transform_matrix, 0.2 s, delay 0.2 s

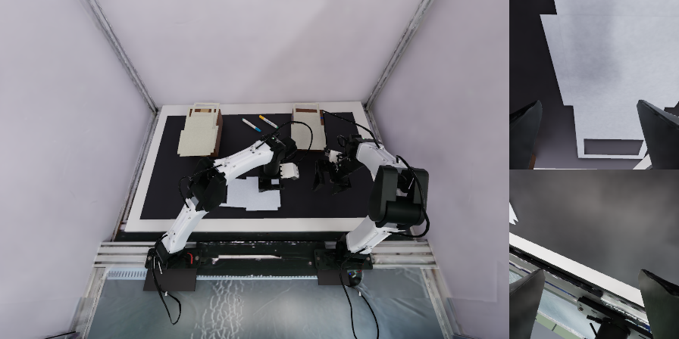R 252 -264 72, -1 45 -89, 5 -89 -45, 89. L 305 -21 52, 3 1 -100, -100 -2 -3, 90. Camera -101 -15 855, 49 3 -87, 1 -100 -3
right matrix: 0.998 0.055 -0.008 0.252 0.052 -0.892 0.449 -0.264 0.018 -0.448 -0.894 0.072; gripper: 0.089
left matrix: 0.023 -0.999 0.026 0.305 -1.000 -0.023 0.005 -0.021 -0.005 -0.026 -1.000 0.052; gripper: 0.090

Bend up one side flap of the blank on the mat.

right matrix: 0.999 0.040 -0.033 0.246 0.051 -0.883 0.466 -0.261 -0.010 -0.467 -0.884 0.074; gripper: 0.090
left matrix: 0.021 -1.000 0.014 0.302 -1.000 -0.020 0.010 -0.019 -0.009 -0.014 -1.000 0.053; gripper: 0.091
